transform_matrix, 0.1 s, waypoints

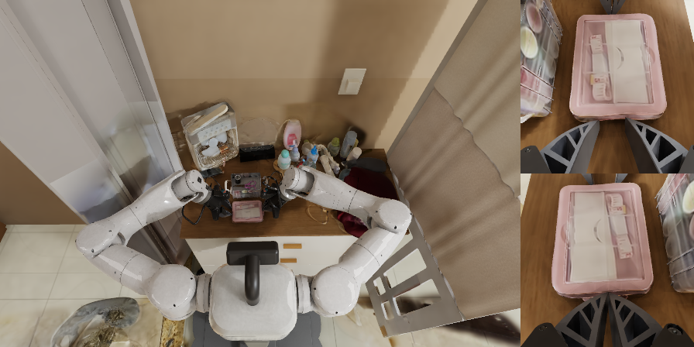R 379 -41 18, -1 49 -87, 100 3 1, 0. L 372 110 19, 3 -49 -87, -100 -6 0, 36. Camera -160 -17 1104, 55 0 -83, 0 -100 0
right matrix: -0.028 1.000 -0.007 0.379 0.871 0.028 0.491 -0.041 0.491 0.007 -0.871 0.018; gripper: 0.000
left matrix: 0.056 -0.998 0.033 0.372 -0.866 -0.065 -0.495 0.110 0.496 -0.001 -0.868 0.019; gripper: 0.036

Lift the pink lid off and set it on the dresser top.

right matrix: -0.049 0.999 -0.019 0.375 0.862 0.051 0.504 -0.036 0.504 0.009 -0.863 0.015
left matrix: 0.047 -0.998 0.034 0.370 -0.863 -0.058 -0.502 0.105 0.503 -0.005 -0.864 0.016
